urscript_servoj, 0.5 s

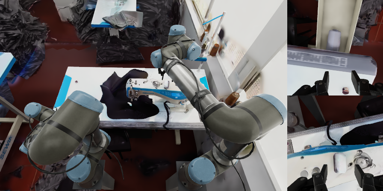R joints -62 -99 -85 -95 96 -141, 503 -155 289, -20 4 -98, 20 98 0, 57. L joints -24 -84 -144 -36 77 235, 317 540 55, 23 2 -97, -18 98 -2, 48. Camera -128 -1 1083, 54 -1 -84, 1 -100 2
servoj([-1.0895, -1.7200, -1.4835, -1.6574, 1.6747, -2.4691]) # right
rq_move(89) # right
servoj([-0.4156, -1.4709, -2.5100, -0.6202, 1.3401, 4.0967]) # left
rq_move(115) # left

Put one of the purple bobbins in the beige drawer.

rq_move(91) # right
servoj([-0.6943, -1.7656, -2.1006, -0.8347, 1.5494, 3.4845]) # left
rq_move(133) # left
